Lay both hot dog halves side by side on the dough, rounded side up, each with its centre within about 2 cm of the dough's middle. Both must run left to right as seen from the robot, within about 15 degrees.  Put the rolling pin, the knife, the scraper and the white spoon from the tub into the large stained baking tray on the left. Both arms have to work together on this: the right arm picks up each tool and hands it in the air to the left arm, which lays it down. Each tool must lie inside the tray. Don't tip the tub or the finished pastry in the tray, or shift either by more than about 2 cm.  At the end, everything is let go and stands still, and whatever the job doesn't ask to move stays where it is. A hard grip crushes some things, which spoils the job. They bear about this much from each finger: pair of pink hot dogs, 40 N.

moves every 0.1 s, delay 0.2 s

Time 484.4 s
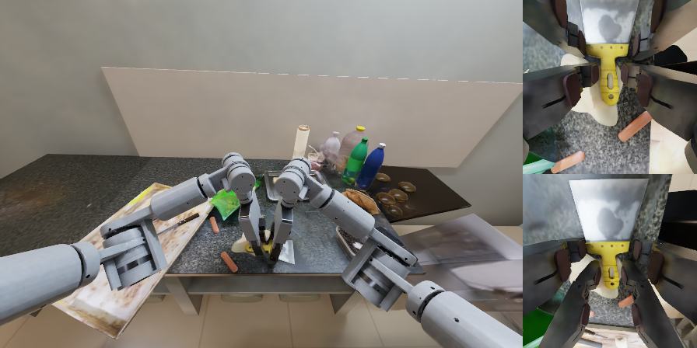C537 R516684360489599500486498401101e585608310 L505683360524597498491500400058e415600319 E500537

hold
hold
hold
hold
hold
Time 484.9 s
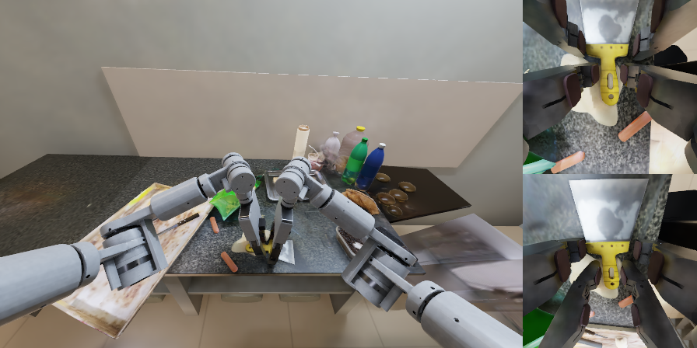C537 R516684360489599500486498401101e585608310 L505683360524597498491500400055e415600319 E500537

hold
hold
hold
hold
hold
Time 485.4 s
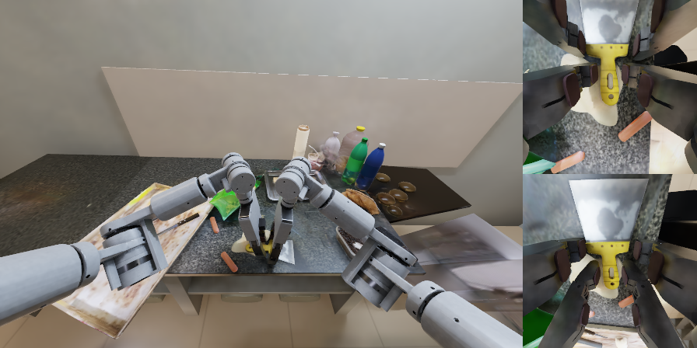C537 R516684360489599500486498401101e585608310 L505683360524597498491500400053e415600319 E500537

hold
hold
hold
hold
hold
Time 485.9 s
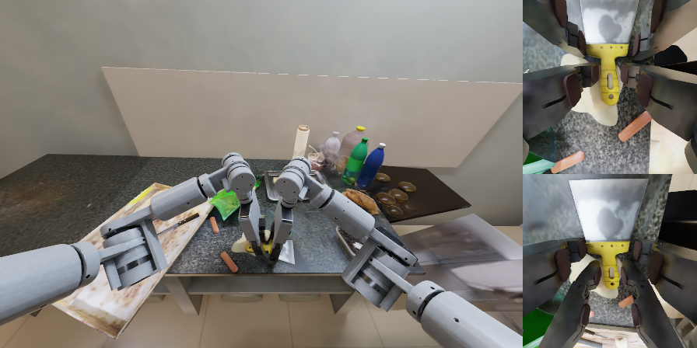C537 R516684360489599500486498401101e585608310 L505683360524597498491500400058e415600319 E500537

hold
hold
hold
hold
hold
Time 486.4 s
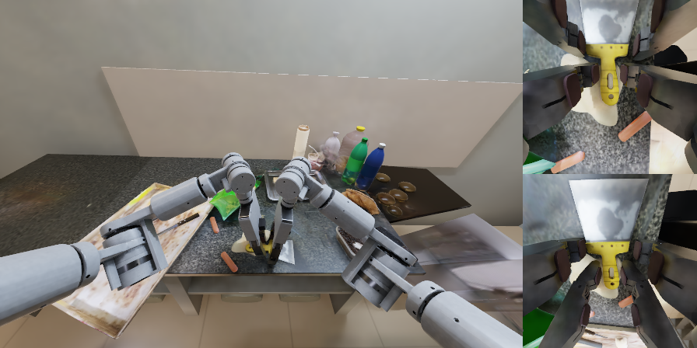C537 R516684360489599500486498401101e585608310 L505683360524597498491500400055e415600319 E500537

hold
hold
hold
hold
hold
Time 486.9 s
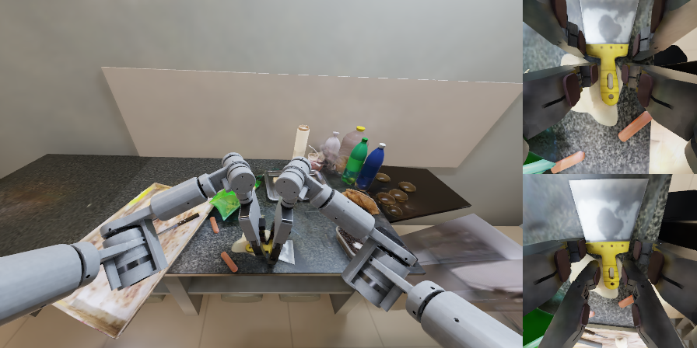C537 R516684360489599500486498401101e585608310 L505683360524597498491500400053e415600319 E500537

hold
hold
hold
hold
R501499501500499500500 L500499500500499500493
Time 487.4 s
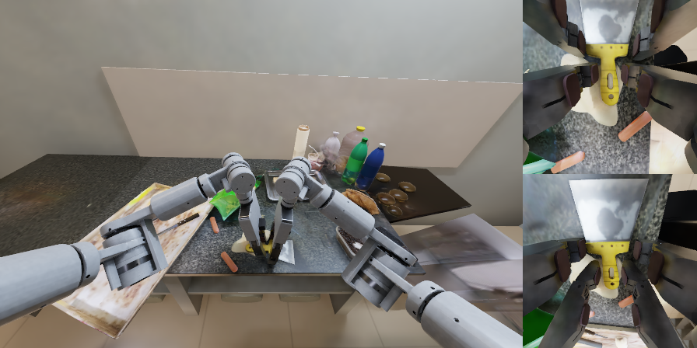C537 R516684360489599500486498401101e585608310 L505683360524597498491500400058e415600319 E500537

R501499503500498500500
R502500503500498500500 L500500500500498500513
R502500503500498500500 L500500501
R501499502
hold
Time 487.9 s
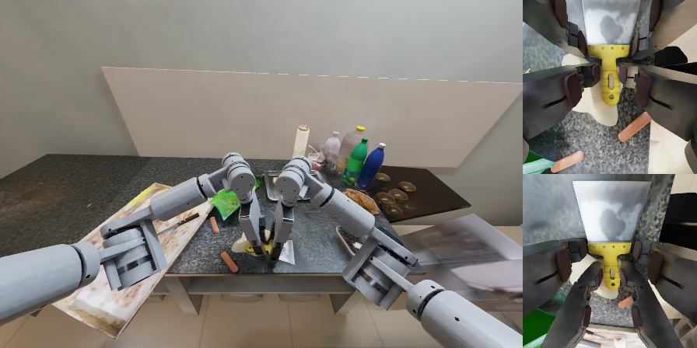C537 R517684360489599499488498401100e585607310 L506682361524597498492500400050e415600319 E500537

hold
hold
hold
hold
hold
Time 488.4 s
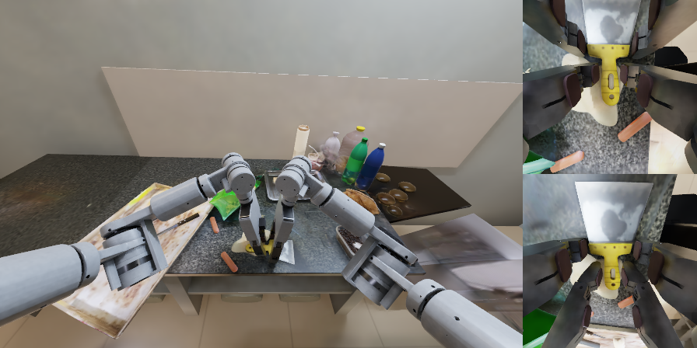C537 R517684361489599499489498401099e585607311 L506682361524597498492500400048e415600319 E500537

L500499500500500500505
hold
hold
L500500500500500500505
hold
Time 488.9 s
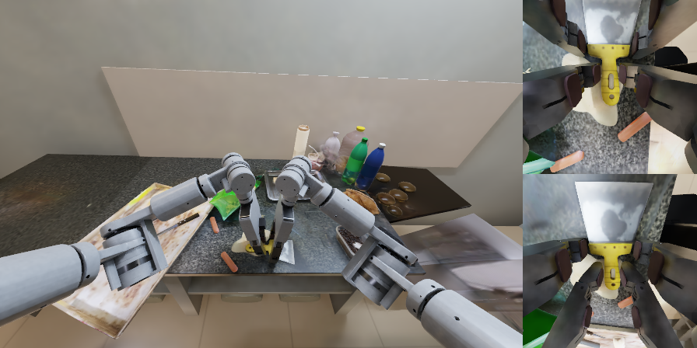C537 R517684361489599499489498401099e585607311 L506682361524597499492500400052e415600319 E500537

hold
L500499500500500500506
hold
hold
L500500500500500500506
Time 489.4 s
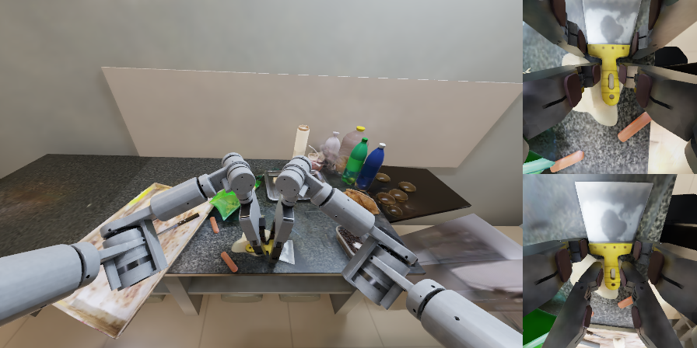C537 R517684361489599499489498401099e585607311 L506682361524597499492500400046e415600319 E500537

hold
hold
L500499500500500500506
hold
hold
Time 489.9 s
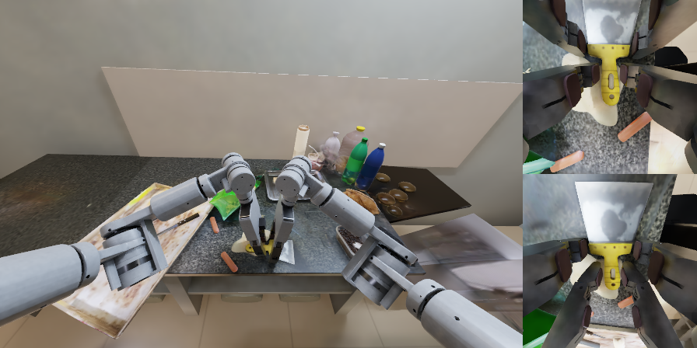C537 R517684361489599499489498401099e585607311 L506682361524597499492500400049e415600319 E500537

L500500500500500500507
hold
hold
L500499500500500500507
hold
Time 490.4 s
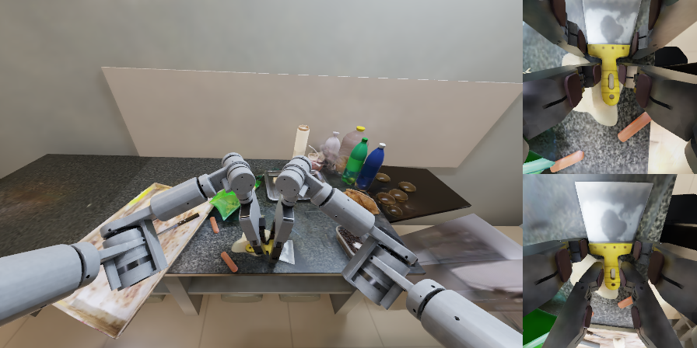C537 R517684361489599499489498401099e585607311 L506682361524597499492500400052e415600319 E500537

hold
L500500500500500500506
hold
hold
L500500500500500500506
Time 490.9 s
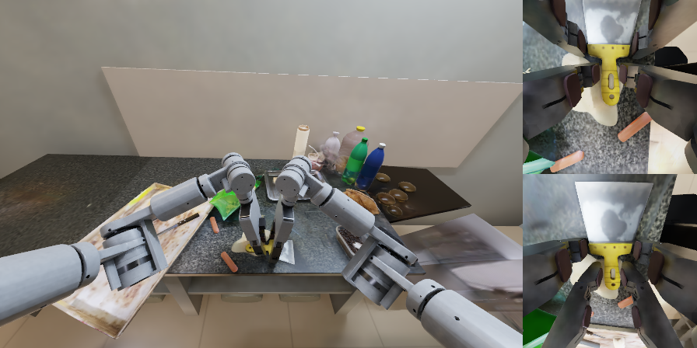C537 R517684361489599499489498401099e585607311 L506682361524597499492500400045e415600319 E500537

hold
hold
L500499500500500500506
hold
hold
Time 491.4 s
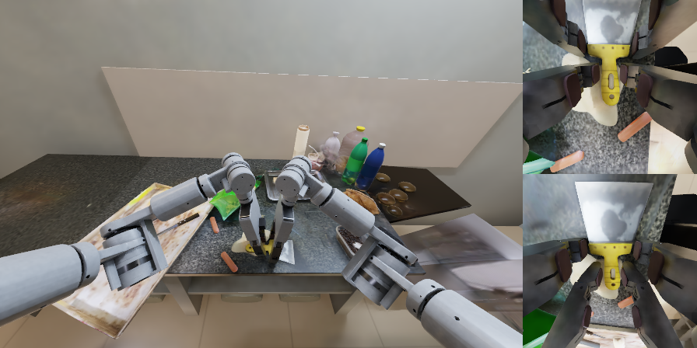C537 R517684361489599499489498401099e585607311 L506682361524597499492500400051e415600319 E500537

L500500500500500500506
hold
hold
L500499500500500500505
hold
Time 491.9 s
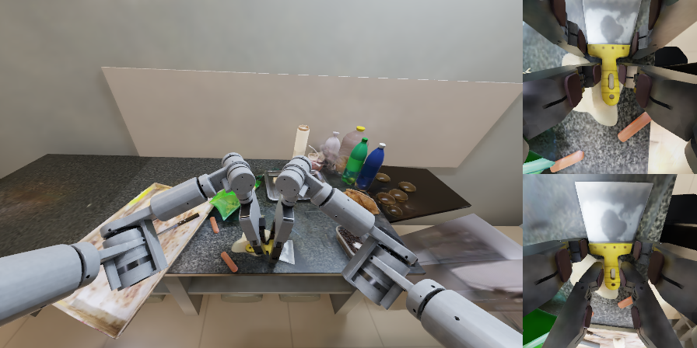C537 R517684361489599499489498401099e585607311 L506682361524597499492500400052e415600319 E500537

hold
L500500500500500500505
hold
hold
hold
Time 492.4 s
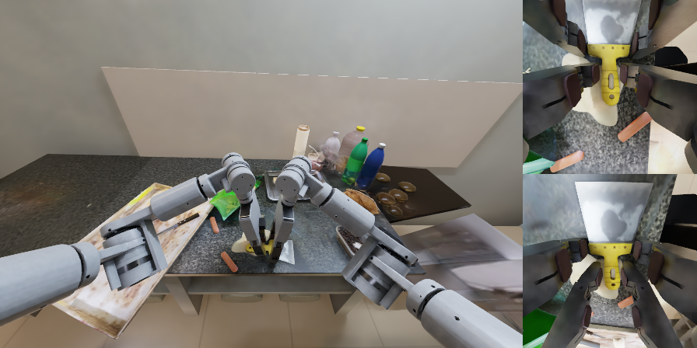C537 R517684361489599499489498401100e585607311 L506682361524597499492500400046e415600319 E500537

hold
hold
hold
hold
hold
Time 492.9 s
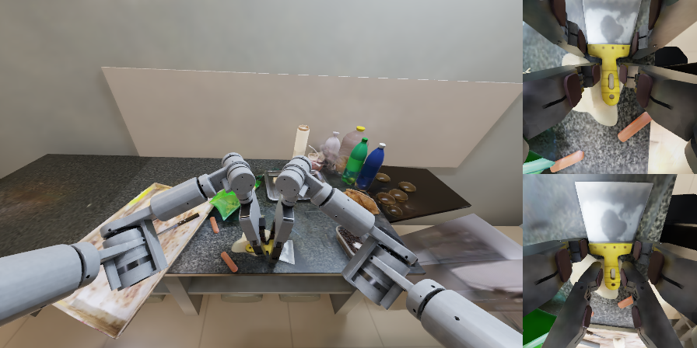C537 R517684361489599499489498401100e585607311 L506682361524597499492500400052e415600319 E500537

hold
hold
hold
hold
L500499500500499500505
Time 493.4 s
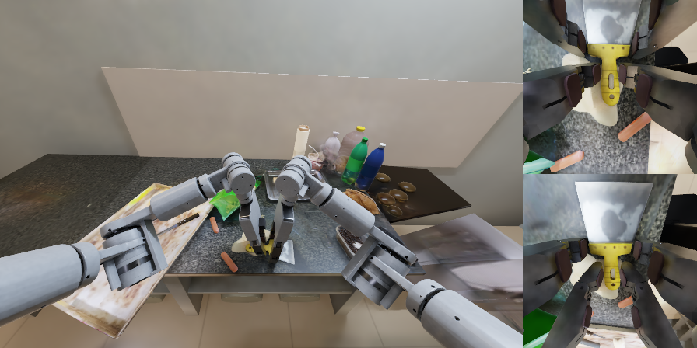C537 R517684361489599499489498401100e585607311 L506682361524597499492500400048e415600319 E500537

hold
hold
L500500500500500500505
hold
hold
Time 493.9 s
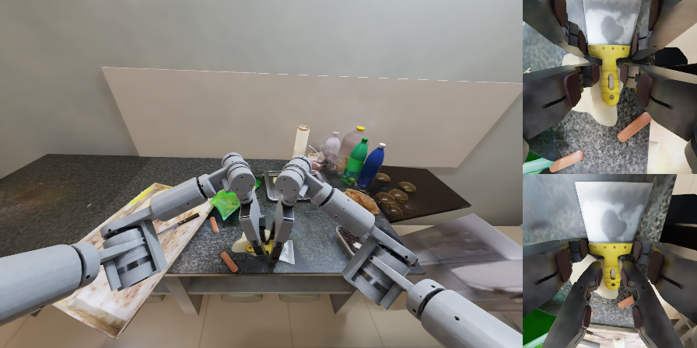C537 R517684361489599499489498401100e585607311 L506682361524597499493500400047e415600319 E500537

L500499500500500500505
hold
hold
L500500500500500500505
hold
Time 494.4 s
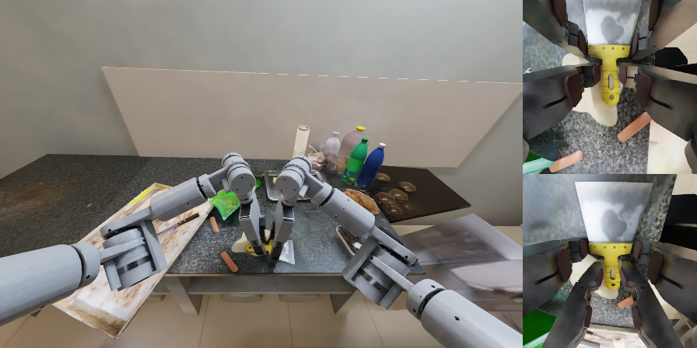C537 R517684361489599499489498401100e585607311 L506682361524597499493500400052e415600319 E500537

hold
hold
hold
hold
L500499500500500500505
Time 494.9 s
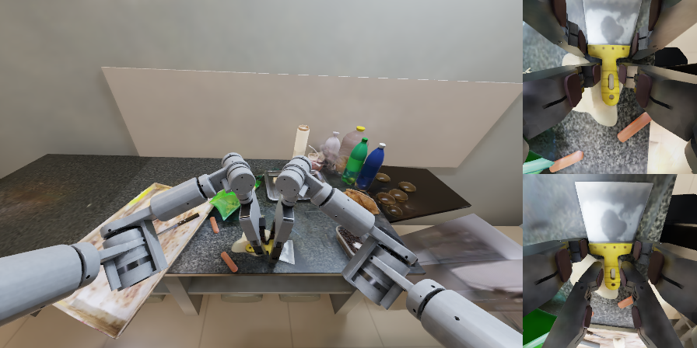C537 R517684361489599499489498401100e585607311 L506682361524597499493500400047e415600319 E500537

hold
hold
L500500500500500500506
hold
hold
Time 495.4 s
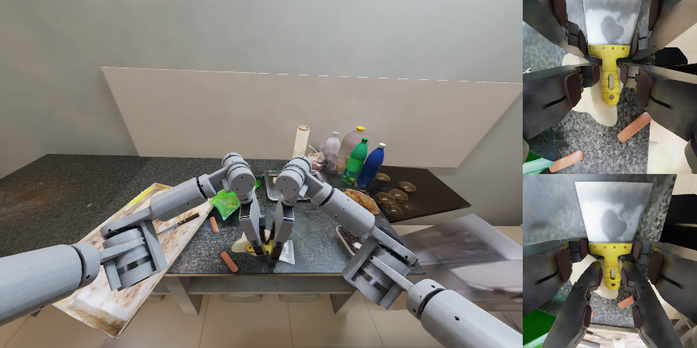C537 R517684361489599499489498401100e585607311 L506682361524597499493500400048e415600319 E500537

L500499500500500500507
hold
hold
L500500500500500500505
hold
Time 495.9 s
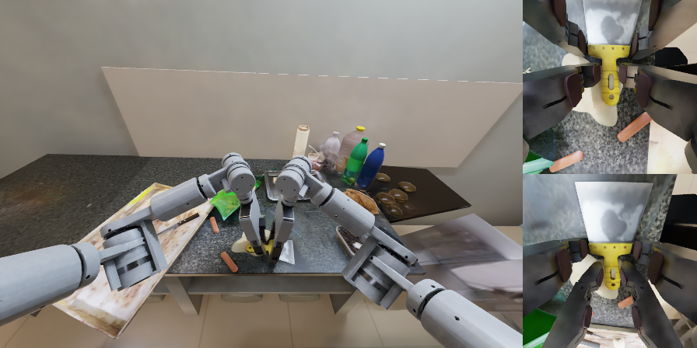C537 R517684361489599499489498401100e585607311 L506682361524597499493500400052e415600319 E500537

hold
L500499500500500500507
hold
hold
L500500500500500500506
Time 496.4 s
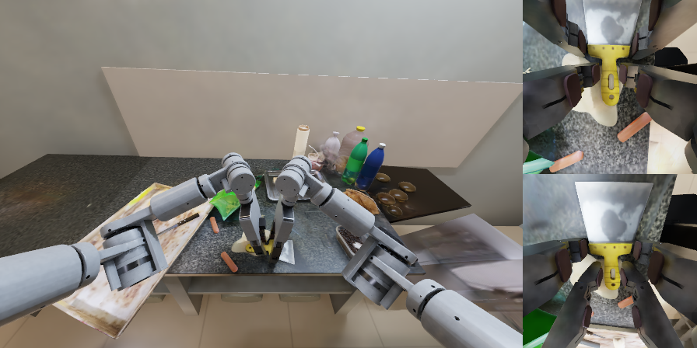C537 R517684361489599499489498401100e585607311 L506682361524597499493500400046e415600319 E500537

hold
hold
L500499500500500500506
R500500500500500500476 L500499500500500500540
R500500500500500500476 L500498500500500500540
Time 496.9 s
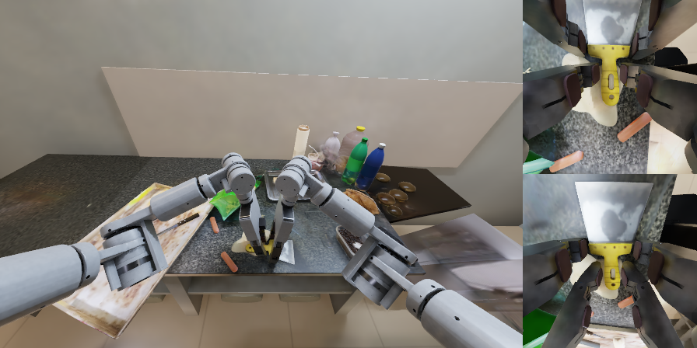C537 R517684361489599499489498401100e585607311 L506682361524597499493500400050e415600319 E500537

L500497500500500500527
R500500500500500500510 L500497500500500500515
L500498500500500500507
R500501499
hold
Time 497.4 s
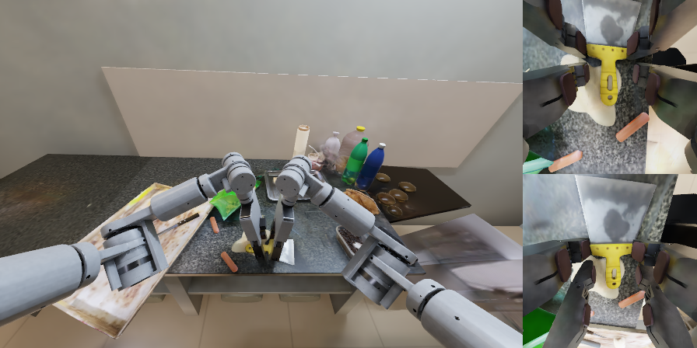C537 R517684361489599500489499401074e585607311 L506682360524597498493500400102e415600319 E500537

hold
hold
hold
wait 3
R500500500500500499525
R500500500500500499525
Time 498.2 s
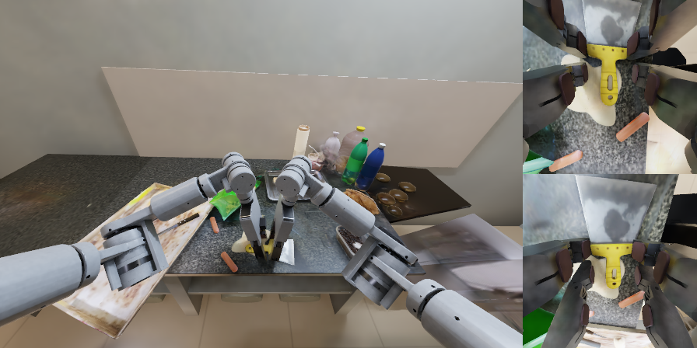C537 R517684361489599500489499401074e585607311 L506682360524597498493500400101e415600319 E500537

R500500500500500500515
R500502499500500500507
R500502499500500500506 B500500495
R500500500500500500500 B500500500
R500500500
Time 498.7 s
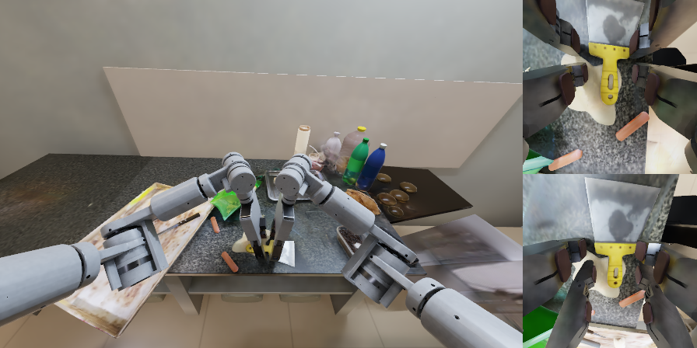C536 R520682363489599500491499400101e588605313 L508681361524597499495500400101e418599318 E500537

hold
hold
hold
hold
R500495500 L500500500500500500460
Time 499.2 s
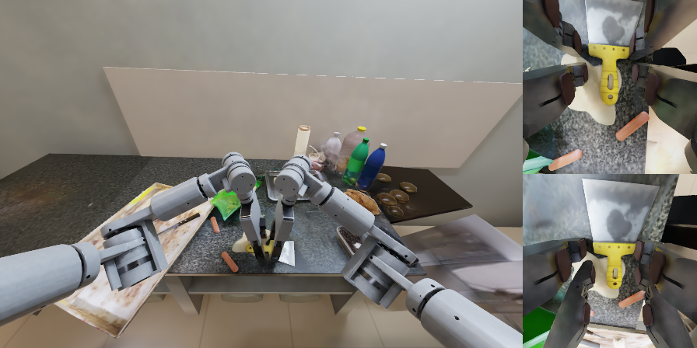C536 R520683363490599500491499400101e587605313 L508681361524597499495500400101e418599318 E500537

R500491499 L500499500500500500460
R500488499
R501486499 L500500500500500500494
R504490499500501503500 L501500500500500500495
R507494499500502506500 L500500500500500500510
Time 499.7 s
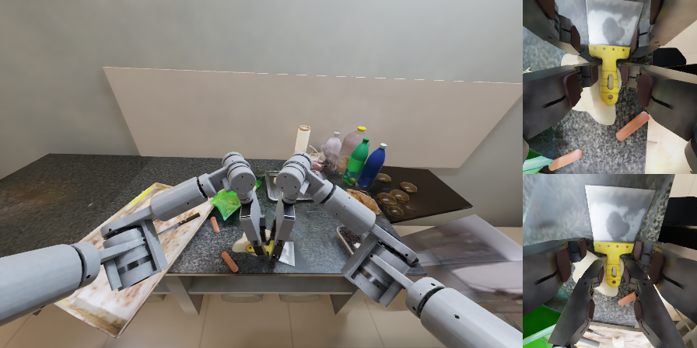C536 R520679362490599500491499400101e590606313 L508681361524597499495500400044e418598318 E500537

R514498499501502510500 L501499500500501501500
R517499499501502512500 L502500500501502502500
R518500498501502511500 L502501501501502502500
R515499498501502510500 L503501500500502502500
R511500499500501507500 L501503500
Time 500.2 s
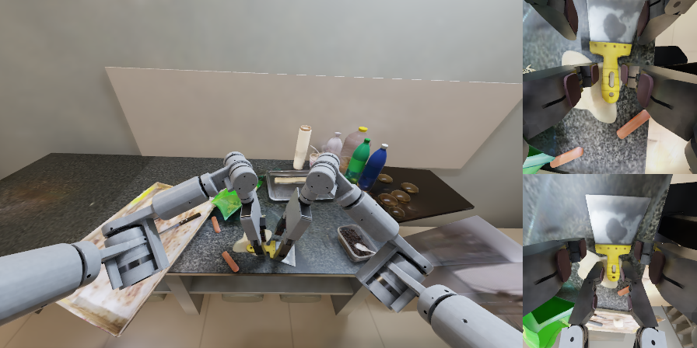C536 R526676362473596502489499401101e602613310 L508681361522598499494500400051e419597319 E500537

R508500500500501504500 L501503500
R504500500e501506495 L500502500
Re497503497
hold
hold
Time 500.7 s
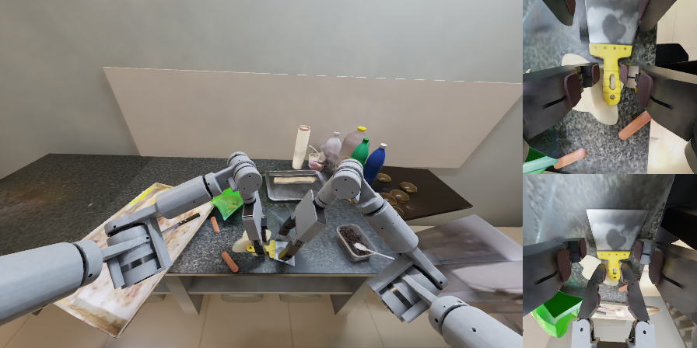C536 R530677362466594503487499401101e609619305 L508682362521598499493500400056e421596319 E500537

hold
hold
hold
hold
L500500500500500500505
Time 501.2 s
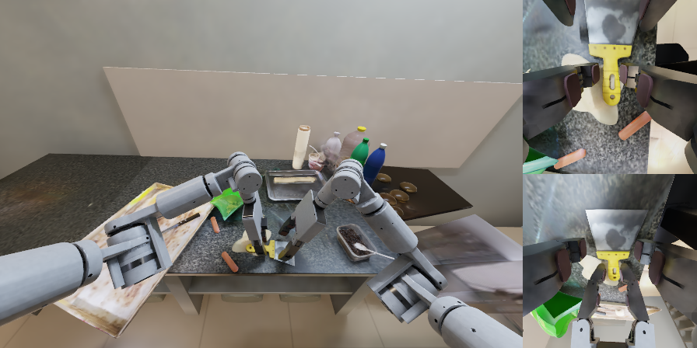C536 R530677362466594503487499401101e609619305 L508682362521598499493500400050e421596319 E500537

hold
hold
L500500500500500500507
hold
hold
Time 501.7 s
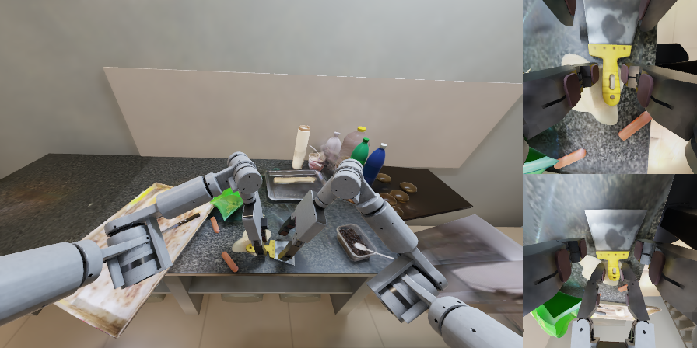C536 R529677362466594503487499401101e609619305 L508682362521598499493500400052e421596319 E500537

L500499500500500500506
hold
hold
L500500500500500500506
hold
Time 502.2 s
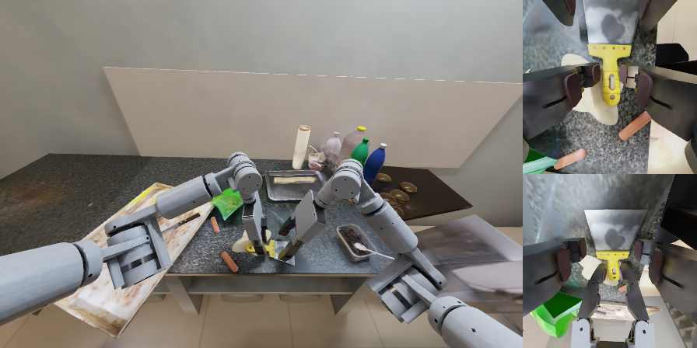C536 R529677362466594503487499401101e609619305 L508682362521598499493500400055e421596319 E500537

hold
L500500500500500500506
hold
hold
L500499500500500500506
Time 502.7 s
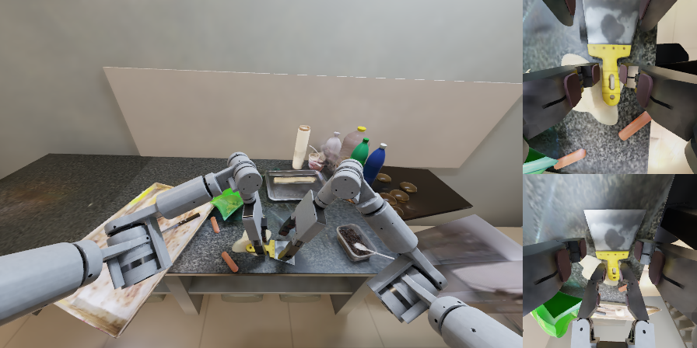C536 R529677362466594503487499401101e609619305 L508682362521598499493500400050e421596319 E500537

hold
hold
L500500500500500500506
hold
hold
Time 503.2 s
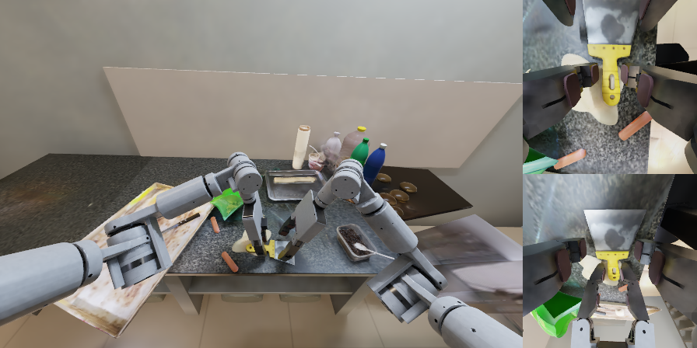C536 R529677362466594503487499401101e609619305 L508682362521598499493500400051e421596319 E500537

L500499500500500500506
hold
hold
L500500500500500500506
hold
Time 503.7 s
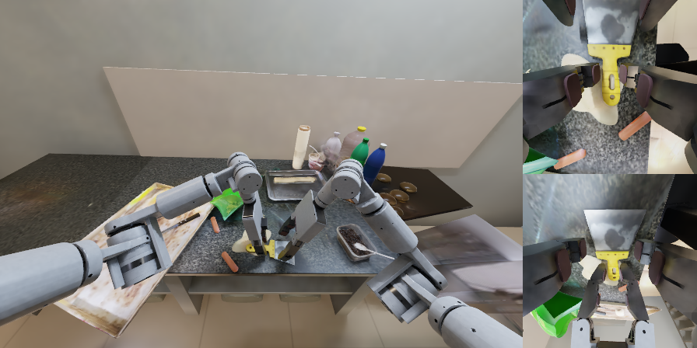C536 R529677362466594503487499401101e609619305 L508682362521598499493500400055e421596319 E500537

hold
L500499500500500500506
hold
hold
L500500500500500500507
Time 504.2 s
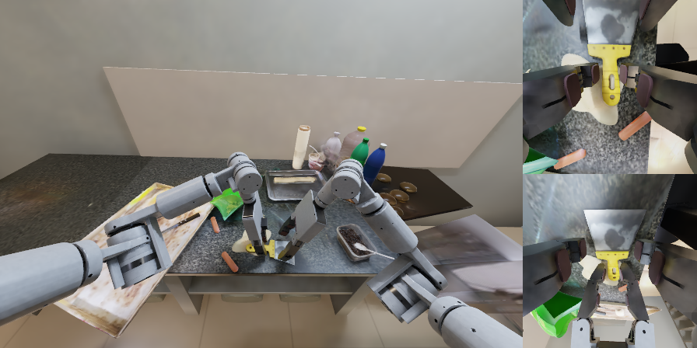C536 R529677362466594503487499401101e609619305 L508682362521598499493500400048e421596319 E500537

hold
hold
L500500500500500500506
hold
hold
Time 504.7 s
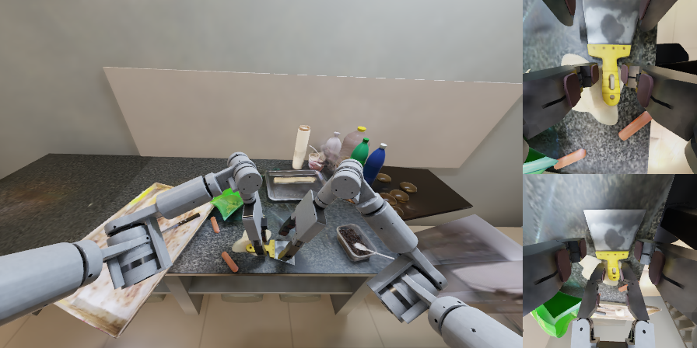C536 R529677362466594503487499401101e609619305 L508682362521598499493500400051e421596319 E500537

L500499500500500500506
hold
hold
L500500500500500500506
hold
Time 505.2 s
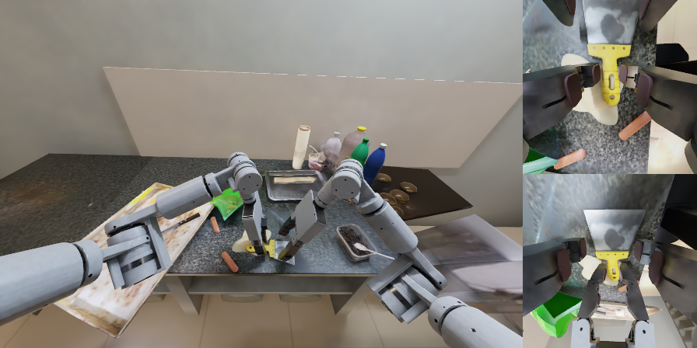C536 R529677362466594503487499401101e609619305 L508682362521598499493500400055e421596319 E500537

hold
L500500500500500500506
hold
hold
L500500500500500500506
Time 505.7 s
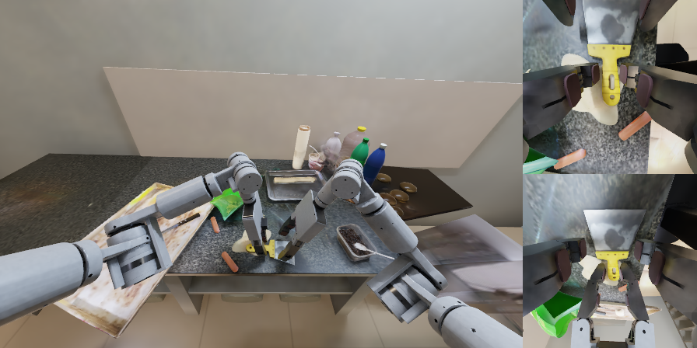C536 R529677362466594503487499401101e609619305 L508682362521598499493500400049e421596319 E500537

hold
hold
L500499500500500500506
hold
hold
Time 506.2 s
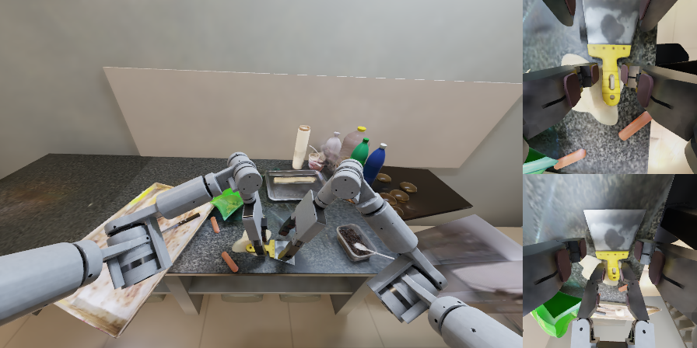C536 R529677362466594503487499401101e609619305 L508682362521598499493500400052e421596319 E500537

L500500500500500500506
hold
hold
L500500500500500500505
hold
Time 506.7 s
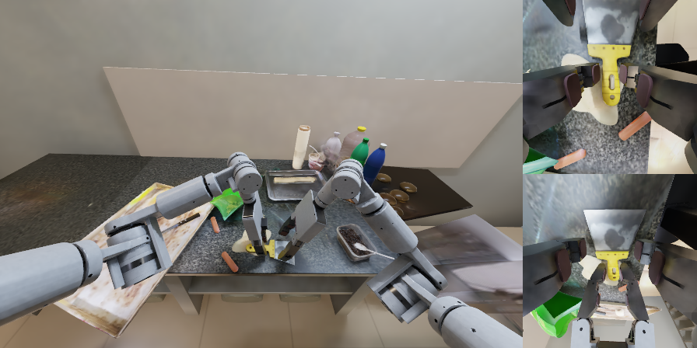C536 R529677362466594503487499401101e609619305 L508682362521598499493500400055e421596319 E500537

hold
L500499500500500500506
hold
hold
L500500500500500500506
